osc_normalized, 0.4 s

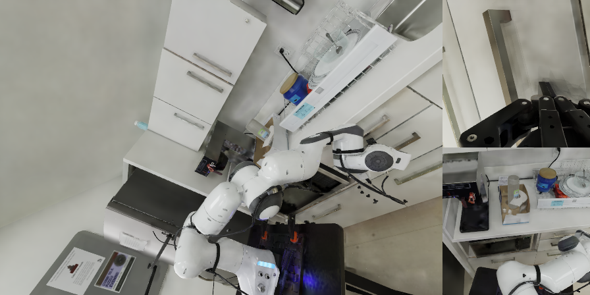R 609 -307 -239, 65 39 -66, 72 -2 69, 0. Camera -15 -772 544, 50 85 -15, 30 -34 -89

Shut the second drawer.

[-0.001, 0.001, -0.002, -0.007, -0.008, -0.005, 1.00]
